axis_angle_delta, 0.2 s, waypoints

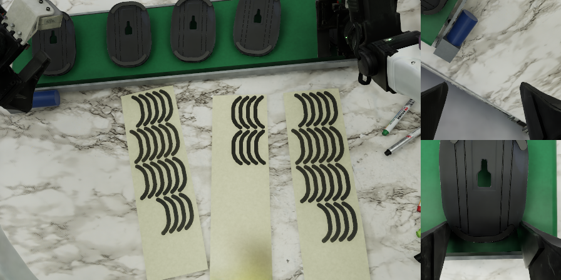R 543 -157 49, 77 6 -64, 9 -100 1, 79. L 384 404 160, 16 -18 -97, -72 -70 1, 87. Camera 4 0 852, 38 10 -92, 4 -99 -9

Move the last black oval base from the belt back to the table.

right position: 0.0 0.0 4.1; rotation: 0.03 -1.00 0.00 0.8; gripper: 6.3
left position: 0.0 0.0 0.0; gripper: 8.7
